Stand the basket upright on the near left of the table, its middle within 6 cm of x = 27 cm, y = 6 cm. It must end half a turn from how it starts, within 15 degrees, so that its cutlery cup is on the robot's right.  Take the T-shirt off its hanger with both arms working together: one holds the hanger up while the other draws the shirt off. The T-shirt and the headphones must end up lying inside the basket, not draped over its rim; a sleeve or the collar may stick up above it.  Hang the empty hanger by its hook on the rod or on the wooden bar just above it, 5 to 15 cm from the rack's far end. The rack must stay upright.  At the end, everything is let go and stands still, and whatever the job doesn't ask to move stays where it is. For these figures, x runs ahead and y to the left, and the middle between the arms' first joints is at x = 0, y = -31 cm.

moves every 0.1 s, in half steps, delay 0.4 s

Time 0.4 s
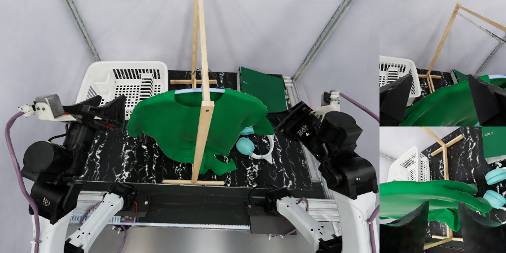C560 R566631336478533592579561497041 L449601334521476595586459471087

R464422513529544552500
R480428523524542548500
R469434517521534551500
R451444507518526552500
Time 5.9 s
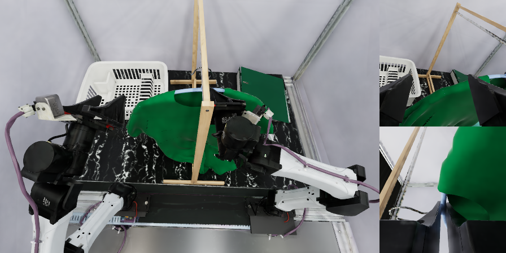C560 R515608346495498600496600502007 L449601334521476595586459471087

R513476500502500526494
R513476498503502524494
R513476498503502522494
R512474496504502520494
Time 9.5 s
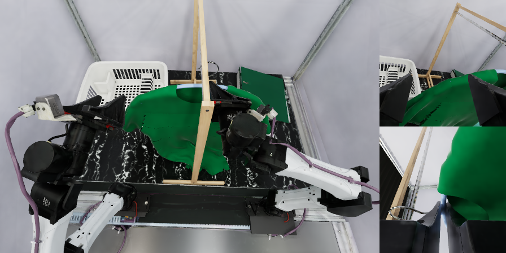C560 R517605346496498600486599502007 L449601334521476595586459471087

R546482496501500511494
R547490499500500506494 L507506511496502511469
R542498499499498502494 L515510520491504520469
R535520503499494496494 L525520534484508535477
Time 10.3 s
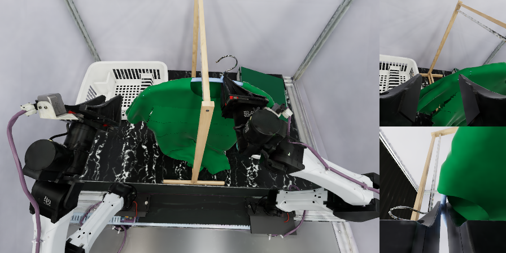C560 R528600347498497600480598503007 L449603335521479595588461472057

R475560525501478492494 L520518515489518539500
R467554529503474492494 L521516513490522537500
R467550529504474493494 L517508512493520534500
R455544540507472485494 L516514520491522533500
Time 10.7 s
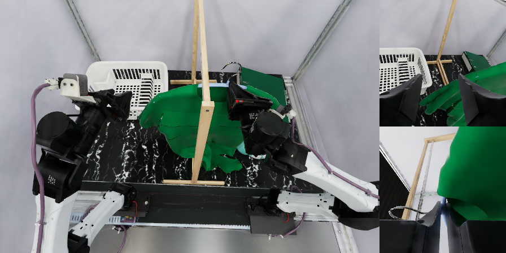C560 R533610350498499600487599501007 L454608344529496596593477471056

R434532546508466482494 L518522521487524534500
R425518547510464482494 L517516518489524532500
R417520553509460480494 L517516518490528530500
R413512551509458478494 L515520518488530530500
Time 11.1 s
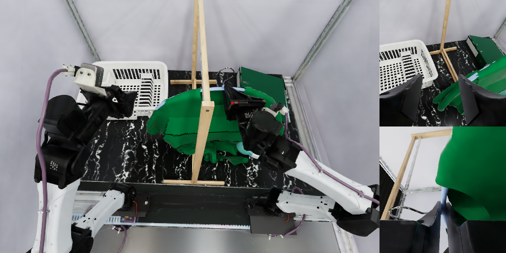C560 R531619356491500600492600499007 L456611347536508593593489465056

R420496543512460483494 L513516513489530526500
R420484545515460482494 L515516513489534526500
R420480545516460482494 L516520514488536523500
R429478542516464482494 L513518511491536522500
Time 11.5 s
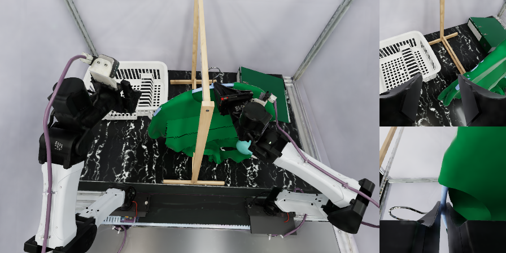C560 R523626365478502598502600499007 L459616352542522588590498457056

R425480542518464483494 L513518513490538518500
R421482541518464483494 L513520513489542515500
R425478536518468485494 L510512508492540512500
R427478528516472489494 L510510508494542506500
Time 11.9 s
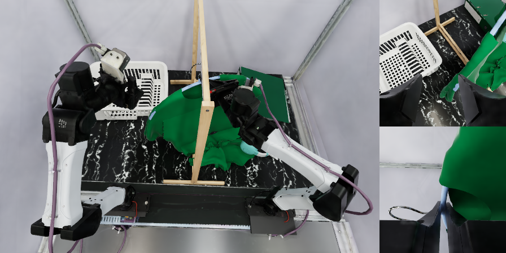C560 R513629374464504593511599500007 L460621358549536580584503447056

R435476518515478492494 L511512504495540503500
R443472513514482496494 L510508501496538501500
R450474511513486498494 L511502499496534499500
R462478506511488497494 L511494493499530497500
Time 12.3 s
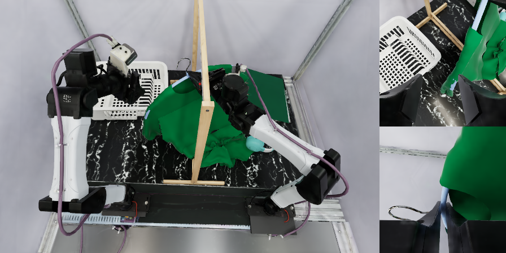C560 R502630382452506587518598503007 L460626364556547568576504435056

R464480501511490497494 L509492491501524496500
R465478497511490499494 L508492488502522494500
R466476495511490499494 L508490490503520492500
R465478497511490499494 L508488494503518492500
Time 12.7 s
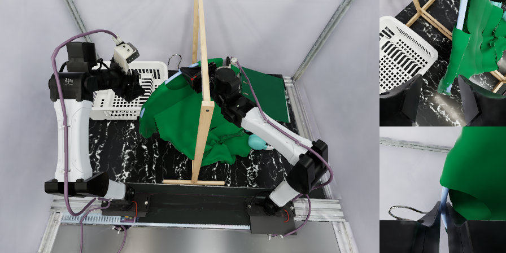C560 R496630386447505585519598506007 L460630367564551557566501425056

R467478497509490499494 L508488496503518492500
R467480497509490499494 L508488496501518492500
R470480494509492499494 L506486494503514492500
R476482490509492499494 L507486492503512492500
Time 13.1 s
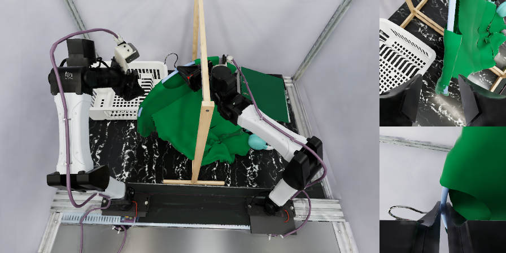C560 R493630388446505584519598507007 L460631367568552552561500421056

R480482489509492499494 L509486486503510492500
R485482489506494500494 L507484485503508492500
R486480491506494502494 L506484487503508492500
R486480491506494502494 L506484489504508495500
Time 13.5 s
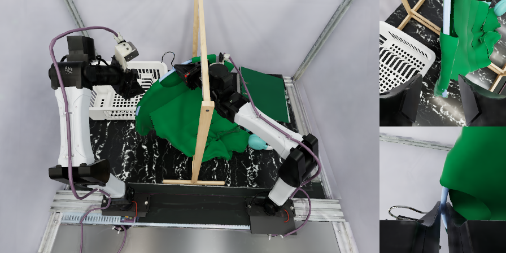C560 R490629389445504583520598508007 L460632369570552549558498418056

R486482491506494502494 L506486489504506495500
R490488492504496501494 L506490494503504497500
R495494496 L503496497
hold
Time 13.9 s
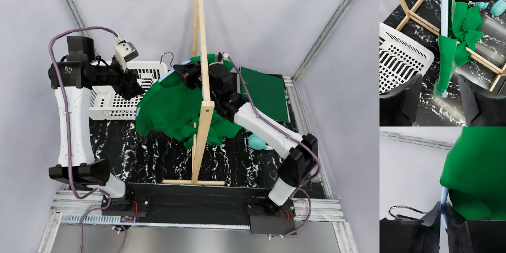C560 R489629389444504583521597509007 L460631368572551548556498417056

R501496503
R501496503
R501494503
R502494501
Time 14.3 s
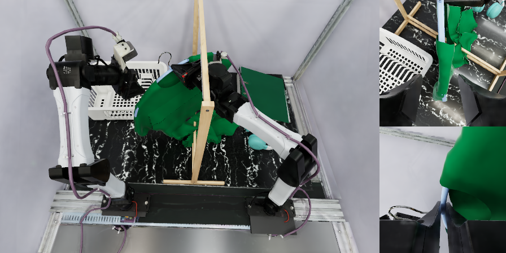C560 R488628388442503582520597511007 L461630367574549546554498416056

R502494501
R502496501
R502496501
hold
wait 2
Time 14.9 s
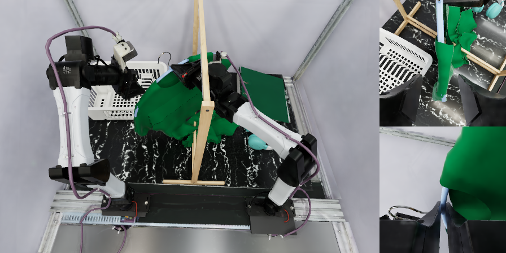C560 R488628388442503582520597511007 L461630367574549546554498416056

hold
L515520505493498508500
L526534511489496513500
L530538512489494515500
L528546518487494515500
L515550524489492515500
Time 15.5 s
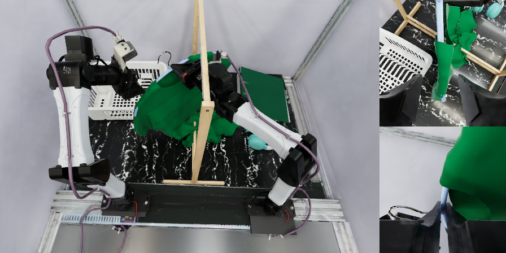C560 R488627388442502582520597512007 L461630367574549546554498416056

L511548525491492514500
L509542524492494510500
L509538524495496509500
L507532523496496507500
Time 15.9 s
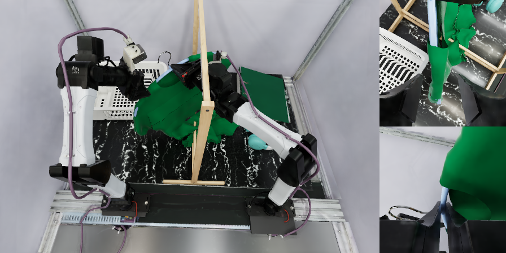C560 R488627388442502582520597512007 L465633367571555544554497416056

L509532522496498507500
L512532521495498509500
L512536521495498509500
L511536523495498509500
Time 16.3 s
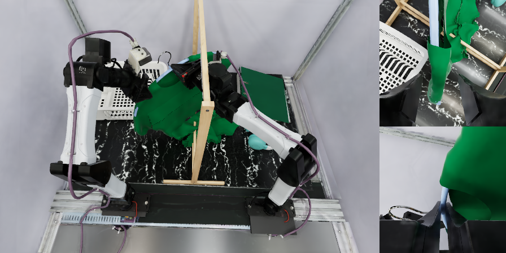C560 R488627388442502582520597512007 L466638368568559543556497417056

L508532521494498506500
L504524520497498503500
L504520518
L505518516
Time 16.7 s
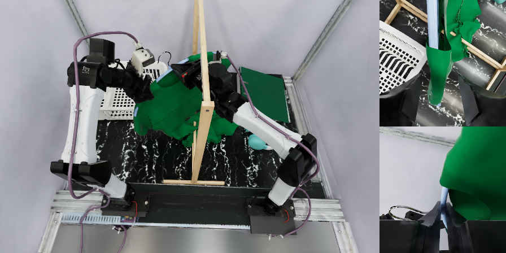C560 R488627388442502582520597512007 L467640368566562543556498417056

L506518515497498501460
L504514514497498501460
L505510510499498502460
L504508506497500501475
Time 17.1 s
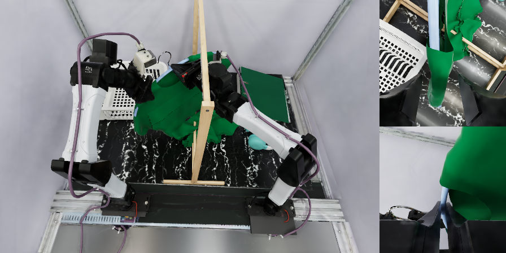C560 R488627388442502582520597512007 L467641369565563542556497417056

L501508503497500501476
R497498497 L499506502497500501476
R497498497 L500506500
R497498497 L498504499
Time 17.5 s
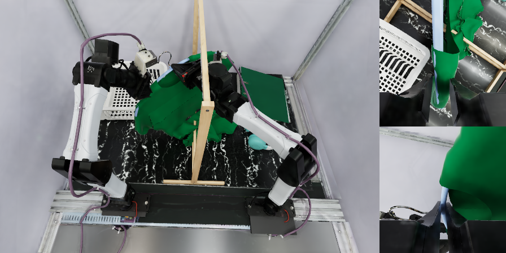C560 R488627388443502582520597511007 L468642371565563543557498418025

R497496497 L498504499
R497496497 L498504499
R497496497
R497498497
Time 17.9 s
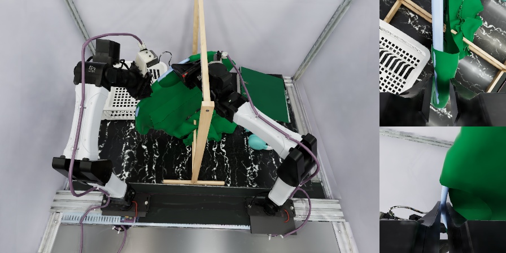C560 R488628388443503582520597511007 L468643371565563543557498418025

R497496497
R497496497
R497498497
R497496497
R497498497
R497498497
R499496497
R497498497
R497498497
R499496497
R499498497
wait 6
R499496497
R500496500
R499496497504500499494 L498500499503500499490
R497496497506500496494 L495500496504500495490
R495496496508500494494 L493502496504500493490
R495488496511500493494 L494494494509500491490
R497484497515498499494 L490488492509500491490
R499484497518498502494 L492486493509500492490
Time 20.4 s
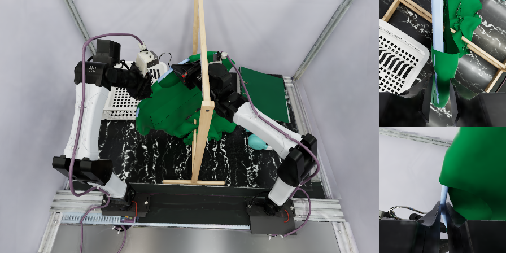C560 R488629388443503582521597511007 L468644371565564541556496417025

R502484501522498505494 L491484495509500492490
R506484502523500506494 L494482494509502492490
R506484502523502501494 L494478494509502492490
R506482502520504496494 L494472492511502493490
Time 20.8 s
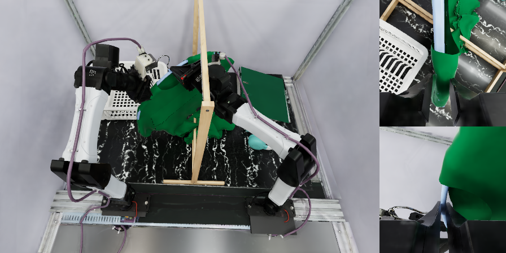C560 R487629387441503581523596514007 L467646370566562542557496418025

R506488502518506489494 L494468492511502493490
R506494502518506485494 L493466489509500492490
R506500502516506482494 L491466489507500492490
R506506502513508479494 L491466489506500494490
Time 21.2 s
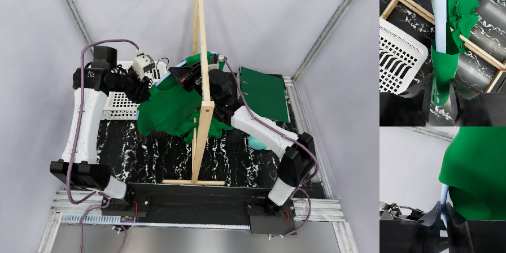C560 R486630386439495579520596521007 L466646370567562542557495418025

R504514501510508482494 L495464490506500494490
R502520501507508485494 L501464492506498494490
R499526502505508485494 L503464497506498494490
R497534501503508486494 L507466498506498494490
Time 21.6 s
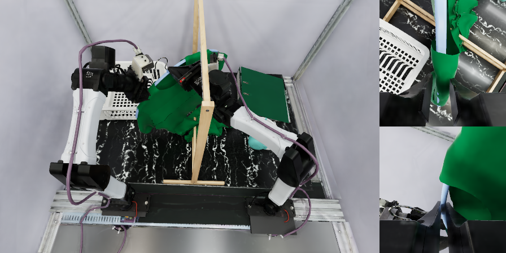C560 R485628386439492578521594527007 L466646370567560543556497417025

R496538499501508485494 L510464501506498494490
R492544497499506485494 L512464502506498494490
R491548497497506484494 L513464506507498492490
R491550497497506484494 L512464508507498492490
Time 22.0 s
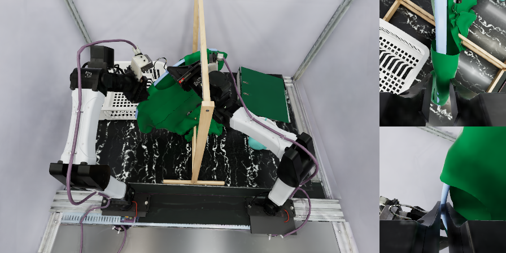C560 R484627385439489578521593530007 L465645369567560543556497417025

R491548497496504482494 L512464508507498492490
R491548497496504482494 L512462508507498492490
R489546496496502482494 L510460508509498491490
R489546496496502482494 L511462506509498491490
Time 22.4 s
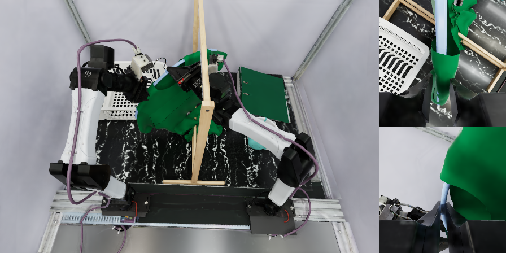C560 R484627385440487579520593531007 L465645369567561542556497417025

R489546496496500482494 L511462506509496491490
R489546496496500482494 L509464505509498491490
R491542497492500485494 L508464507509498491490
R492538497491498489494 L506468508511500493490
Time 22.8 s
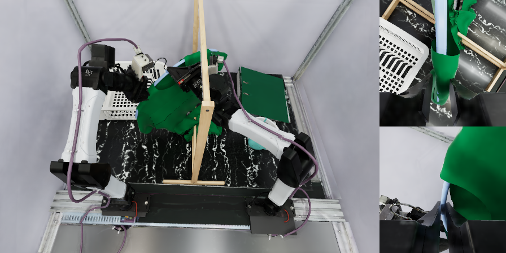C560 R484627385441486580520593531007 L465645369567562542556496417025

R494538500491498491494 L508472509513502494490
R496538501491498491494 L507474511513502494490
R497540503489500488494 L507478511513504494490
R497540503489500488494 L507478511512504496490
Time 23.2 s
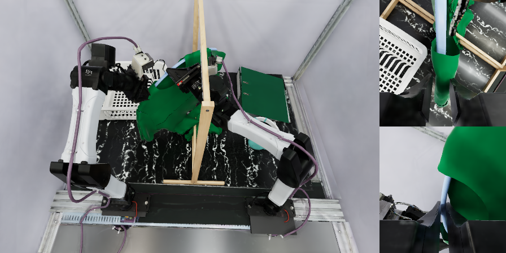C560 R484628384442486580524592533008 L466644369566562542557494418025

R495540503489498488494 L507478511512504496490
R495542503489498488494 L506480508512504496490
R495544503489498488494 L506484508509504497490
R494546500487498487494 L504486506509504497490
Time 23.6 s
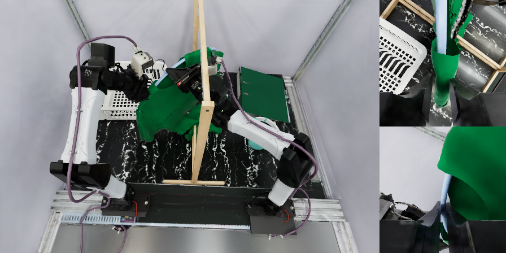C560 R483628384442486580523591533008 L466643369567561542558493419025

R494548500487496487494 L505488504507502498490
R492550499485496487494 L504490501507502498490
R492552499486496485494 L502494501
R490552499486494485494 L501494498
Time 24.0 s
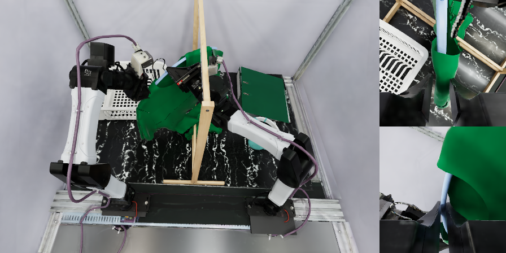C560 R484627384443484580523591534008 L467642369567560543557495418025

R490554499486494485494
R488556498484494484494
R487560500484494484494 L499506497
R487564500483494482494 L499508497
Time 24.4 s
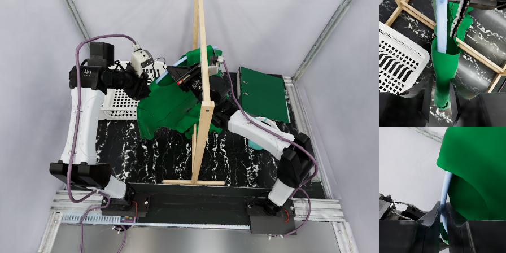C560 R484626384444483581522591535008 L467641370568558544557496418025

R487564500483494482494 L499510497
R487564500483494482494 L497510497
R487564500483494482494 L497512497
R489564501483494482494 L497510497
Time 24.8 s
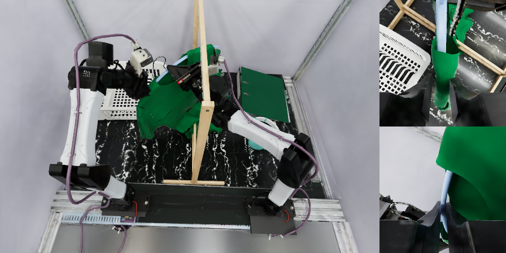C560 R485625384444482581521591535008 L467640370569556546556498417025

R489564501483494482494 L499510497
R489562501482494484494 L499510497
R489560501484494484494 L499508497
R489558501484494484494 L499506497
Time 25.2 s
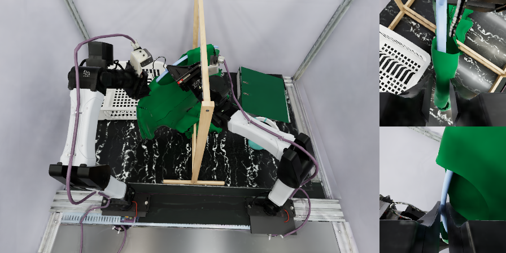C560 R484625384444482581521591535008 L467640370569556546556498417025

R491556501484494484494 L499506497
R491554501486496485494 L499504497
R491552501486496485494 L499504497
R491552501485496487494 L499504497
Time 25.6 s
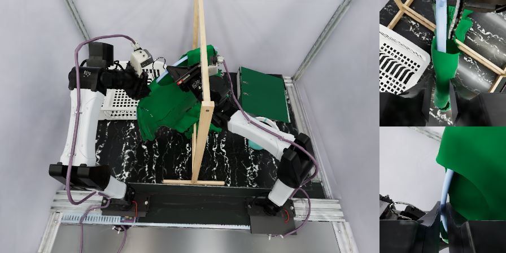C560 R484625384443483581522591535008 L467640370569556545556497417025

R493552502485496487494 L499504497
R493552502485496487494 L499504497
R493550502487496487494 L498504499
R493550502487496487494 L498504499
